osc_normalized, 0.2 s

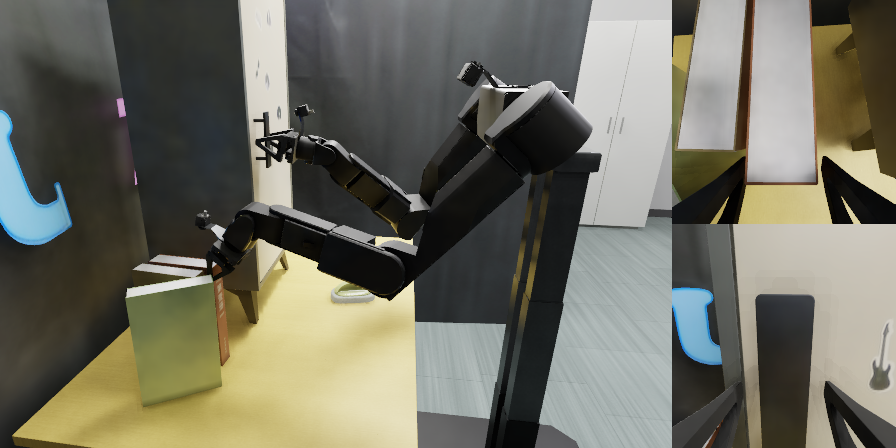R 575 -72 524, 99 0 17, 0 -100 1, 63. L 642 128 250, 57 -6 -82, -9 -100 0, 57. Camera 242 985 698, 13 -93 -34, -99 -14 0

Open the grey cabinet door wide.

[0.004, -0.007, 0.003, 0.009, -0.002, -0.004, -0.12, 0.000, 0.000, 0.000, 0.000, 0.000, 0.000, -0.02]
